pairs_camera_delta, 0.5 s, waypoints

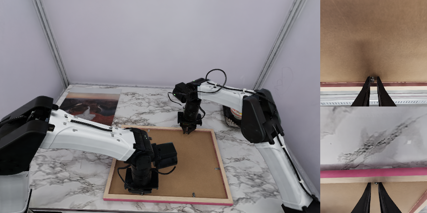R 121 115 818, -7 77 64, 100 10 -1, 16. L -59 287 607, -3 76 65, 100 2 3, 16. Camera 640, 4 -76 -65

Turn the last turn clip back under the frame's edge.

R: position x=+5 y=-34 z=-27 rotation rx=-0.3 ry=+2.3 rz=-0.2 grip=-1 | L: position x=+0 y=-35 z=-27 rotation rx=+0.4 ry=-1.6 rz=+0.0 grip=-1
